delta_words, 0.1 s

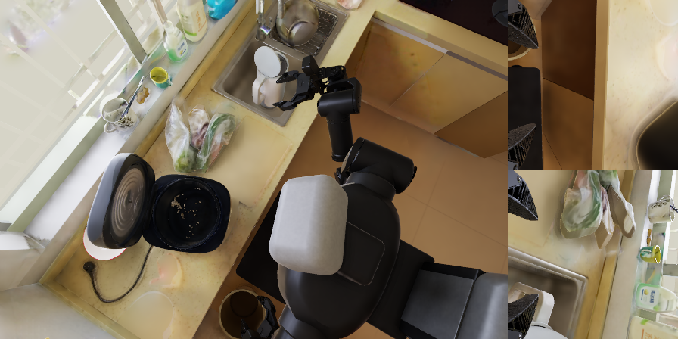R 74 877 542, -81 56 14, 16 -3 99, 92. L -19 1031 -246, -45 79 42, 56 -13 82, 92. Camera 1050, 0 97 26, 100 0 0

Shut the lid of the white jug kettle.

R right 2 up 2 away 14 cw 3 tipleft 2 close 5 L right 0 tipaway 0
